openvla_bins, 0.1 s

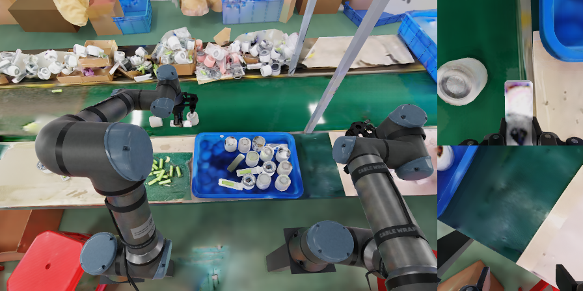R 509 80 875, 2 51 86, 84 -48 27, 71. L -181 -108 1111, 3 51 86, -2 86 -51, 28. Camera 975, -2 -51 -86

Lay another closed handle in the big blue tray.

128 128 128 128 128 128 207 151 141 119 128 136 141 28
